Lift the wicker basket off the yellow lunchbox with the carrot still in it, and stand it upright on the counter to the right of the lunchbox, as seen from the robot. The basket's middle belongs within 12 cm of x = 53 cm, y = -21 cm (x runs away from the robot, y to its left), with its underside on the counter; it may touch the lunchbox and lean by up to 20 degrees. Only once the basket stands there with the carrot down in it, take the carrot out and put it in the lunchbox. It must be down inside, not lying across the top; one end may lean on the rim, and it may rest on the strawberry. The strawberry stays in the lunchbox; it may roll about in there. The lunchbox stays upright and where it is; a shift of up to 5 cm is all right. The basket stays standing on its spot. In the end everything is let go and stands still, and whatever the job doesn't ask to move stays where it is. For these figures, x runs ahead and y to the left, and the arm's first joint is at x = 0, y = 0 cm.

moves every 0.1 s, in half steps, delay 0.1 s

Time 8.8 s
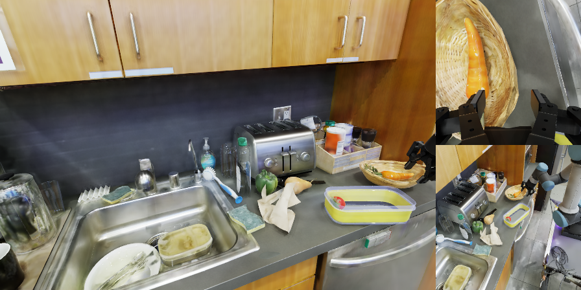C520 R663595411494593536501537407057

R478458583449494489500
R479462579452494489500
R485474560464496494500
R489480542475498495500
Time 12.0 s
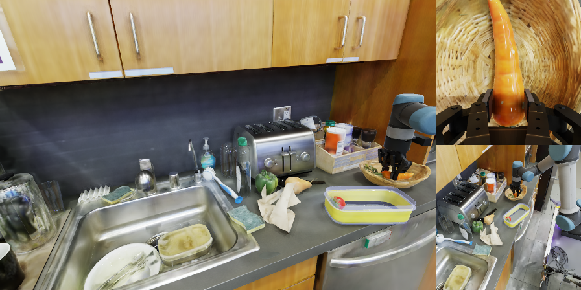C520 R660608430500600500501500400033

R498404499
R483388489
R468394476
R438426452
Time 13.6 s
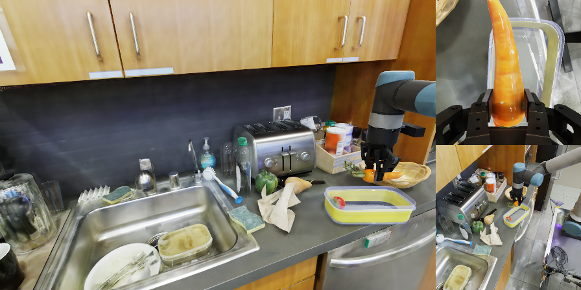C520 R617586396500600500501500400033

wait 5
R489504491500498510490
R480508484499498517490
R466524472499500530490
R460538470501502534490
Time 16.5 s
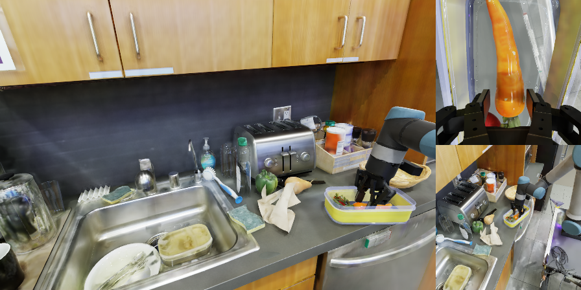C520 R610609390479598500502500400042

R500474500
R500444500
R499426502
R500398503502500501540
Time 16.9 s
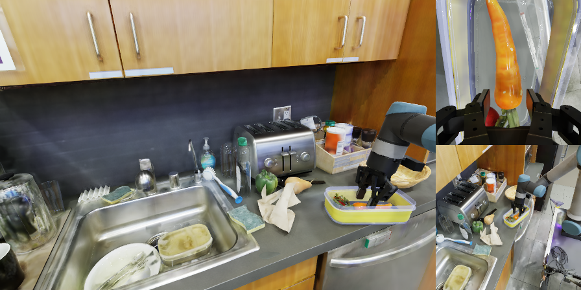C520 R610604390479598499502499400042

R500388503502500501540
R500388503502500501540
R499398504501500498531
R499426504501500498519
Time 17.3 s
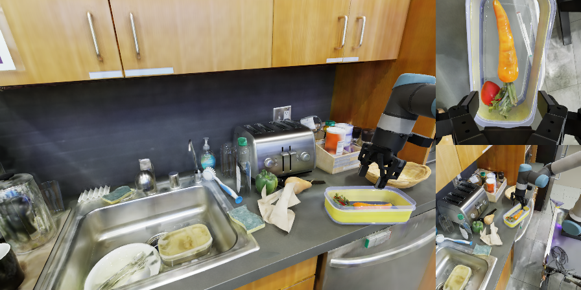C520 R610585390479598499502499400072

R500446503501500498507
R499474502
R499484502
R499494502
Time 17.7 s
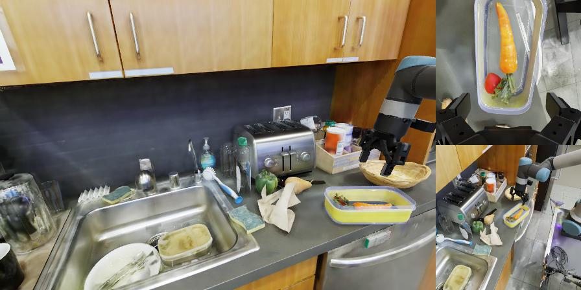C520 R610577390479598499501499400085

R499496502
R499496502
R499496502
hold
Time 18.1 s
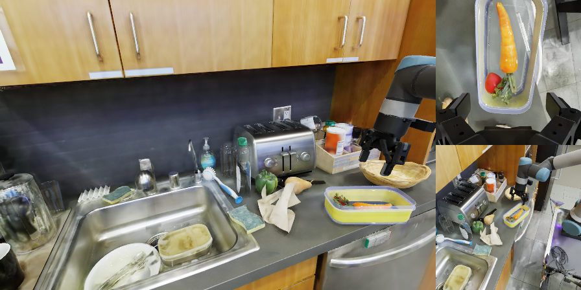C520 R610577390480598499501499400085

hold
hold
hold
hold
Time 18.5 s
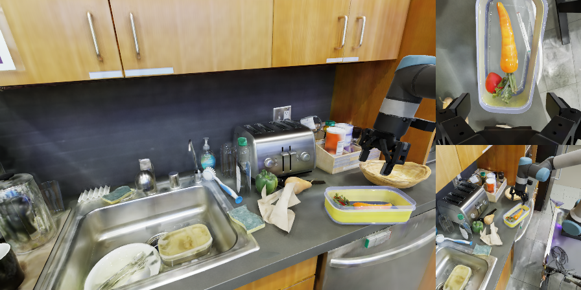C520 R610577390480598499502500400085

hold
hold
hold
hold
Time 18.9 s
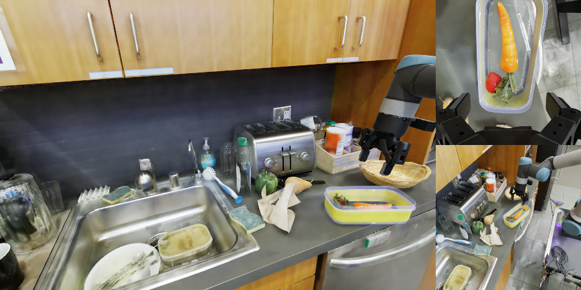C520 R610577390480598499502500400085

done
